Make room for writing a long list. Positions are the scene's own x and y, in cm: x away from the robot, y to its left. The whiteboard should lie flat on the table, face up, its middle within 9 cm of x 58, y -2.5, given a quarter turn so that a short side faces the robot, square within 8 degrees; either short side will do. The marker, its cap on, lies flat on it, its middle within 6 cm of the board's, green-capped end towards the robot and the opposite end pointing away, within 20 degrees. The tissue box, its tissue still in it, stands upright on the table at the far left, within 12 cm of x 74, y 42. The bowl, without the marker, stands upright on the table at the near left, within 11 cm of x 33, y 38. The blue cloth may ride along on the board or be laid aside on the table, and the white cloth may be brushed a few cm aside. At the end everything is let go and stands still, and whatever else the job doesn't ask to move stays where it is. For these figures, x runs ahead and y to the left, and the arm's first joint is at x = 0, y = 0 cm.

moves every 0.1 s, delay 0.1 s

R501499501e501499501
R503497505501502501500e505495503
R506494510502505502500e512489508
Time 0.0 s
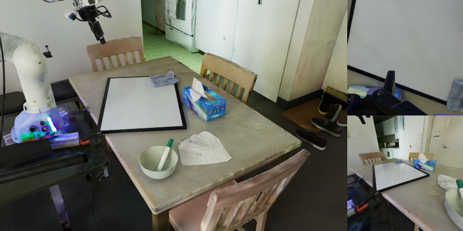C533 R418615577525597501457511590088e311545498

R511490518503509504500e521481513
R517485527504512505500e532473520
R524483534505516507500e544466527
R532483541506519509500e555462534
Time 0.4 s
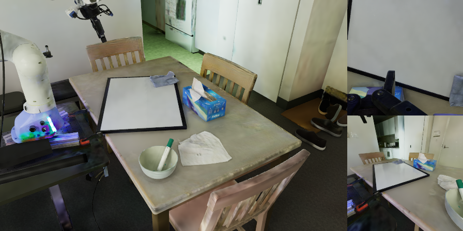C533 R421612582524597502465507593088e316541501

R539485546506522511500e565460541
R547489550506525512500e575462547
R555494553506528513500e584466552
R562500555505531514500e591472557
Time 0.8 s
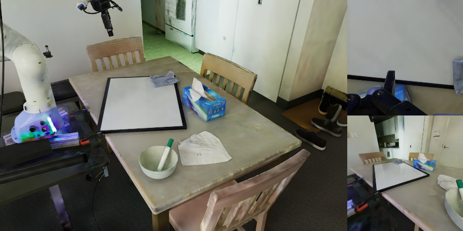C533 R431608594516599504487498599088e332532511

R569508556505534515500e597480561
R575517555504536515500e602491563
R580526553503537515500e605502564
R583536550501538515500e606514564
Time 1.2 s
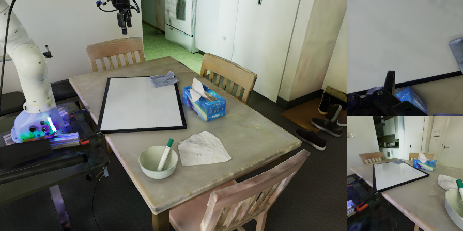C533 R450612607506600506521493597088e356528526

R584546548500539514500e605526563
R581556544498540514500e602538562
R578565539497540513500e597549558
R575572533497540512500e592559553
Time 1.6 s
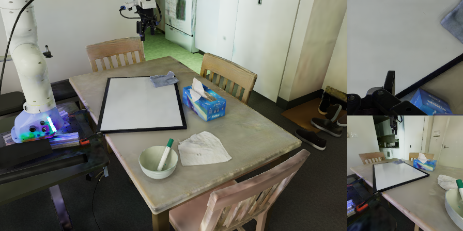C533 R473629618497600505558498582088e383535542

R572577526496539511500e585567547
R566580520495538510500e577573542
R559581515494536509500e568577537
R552580511494534508500e559579532
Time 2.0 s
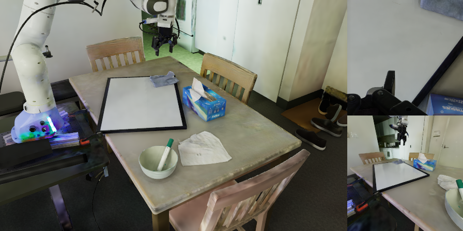C533 R492654622489599502584508554088e404552554

R544577507494531507500e550578526
R537572504494528506500e542575521
R530565502495525505500e534570517
R525556501495522504500e526563513
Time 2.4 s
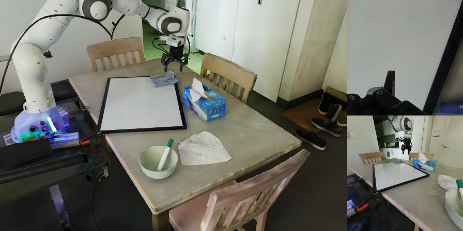C533 R502679622484599499595515528088e417571560

R520546500496519503500e520554509
R515533501497515503500e515543506
R511519502498511502500e510531504
R508507503500507502500e506519502
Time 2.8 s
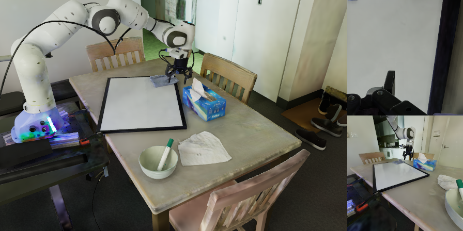C533 R506694621482598497598518512088e423583563

R506498503500504501500
R504494502500503501500
R502494502
R501495502
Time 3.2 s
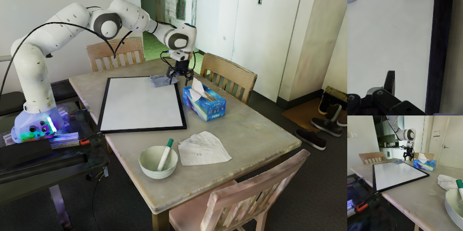C533 R507694621482598497598518511088e423586563

R501496501
R501497501
hold
hold
